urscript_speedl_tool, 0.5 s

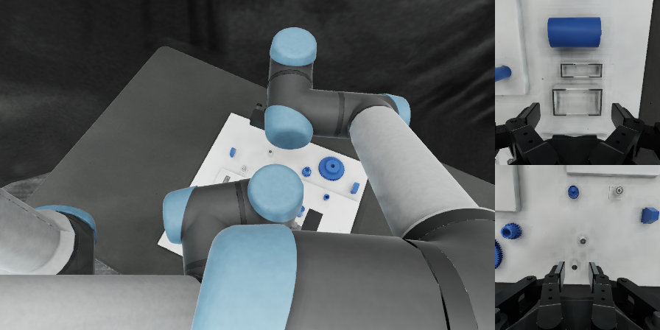R 77 712 421, 0 100 0, -91 0 41, 30. L 40 715 167, 0 100 0, -42 0 -91, 85. Camera 766, 0 90 43, 100 0 0

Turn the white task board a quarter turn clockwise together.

speedl(in_tool([0.000, 0.000, 0.016, 0.00, 0.00, 0.00]), a=5) # right
rq_move(164) # right
speedl(in_tool([0.000, 0.001, 0.016, 0.00, 0.00, 0.00]), a=5) # left
rq_move(0) # left
